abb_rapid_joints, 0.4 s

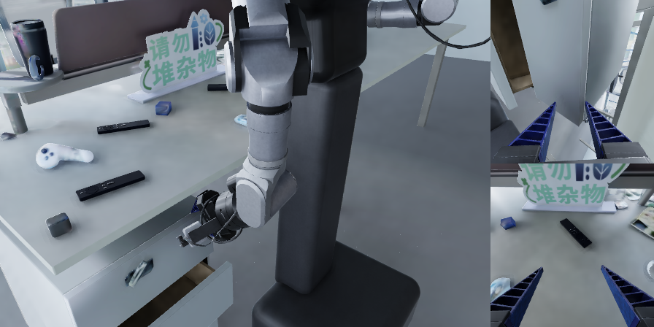R joints 47 -21 14 -144 -7 31 -87, 247 -214 378, 81 14 -57, 16 -99 -2, 103. L joints 30 35 -42 -60 46 -46 7, 59 335 146, 77 0 -63, 63 0 77, 53. Camera -506 823 754, 55 -66 -51, -76 -65 0
T_ROB_R: MoveAbsJ [47.2,-21.1,14.0,-143.6,-7.2,31.5,-86.9], vmax, fine, tool0;
T_ROB_R: g_MoveTo 103.4;
T_ROB_L: MoveAbsJ [30.3,34.6,-41.9,-59.9,45.6,-46.0,6.7], vmax, fine, tool0;
T_ROB_L: g_MoveTo 53.0;

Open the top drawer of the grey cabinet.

T_ROB_L: MoveAbsJ [27.5,31.8,-43.6,-51.6,44.0,-49.9,3.4], vmax, fine, tool0;
T_ROB_L: g_MoveTo 52.7;
